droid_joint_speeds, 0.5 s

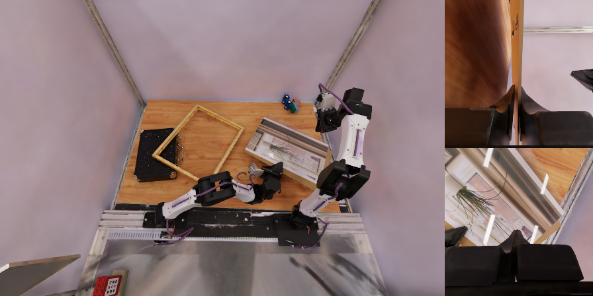R joints -21 97 104 -70 -22 -35, 364 -399 241, 53 20 -82, 34 -94 -1, 0. L joints -77 143 86 47 -60 -94, 263 -251 79, 96 -28 -9, 6 -10 99, 5. Camera -167 14 959, 51 2 -86, 1 -100 -2

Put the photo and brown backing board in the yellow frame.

[0.00, 0.00, 0.00, 0.00, 0.00, 0.00, 1.00, 0.00, 0.01, 0.00, 0.01, 0.01, 0.01, 1.00]
